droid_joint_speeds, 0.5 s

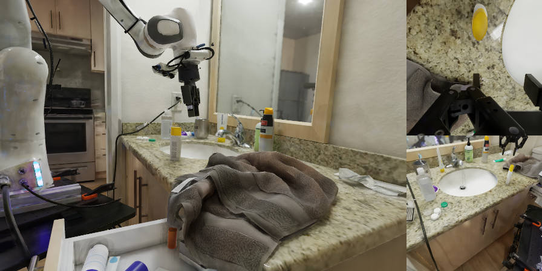R joints -7 -8 -29 -137 -14 136 41, 313 405 163, 16 5 -99, -38 93 -1, 57. Camera 813 -241 205, -57 81 -14, 81 58 4

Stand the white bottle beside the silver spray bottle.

[-0.05, -0.15, 0.06, -0.17, -0.10, 0.01, 0.20, 0.35]
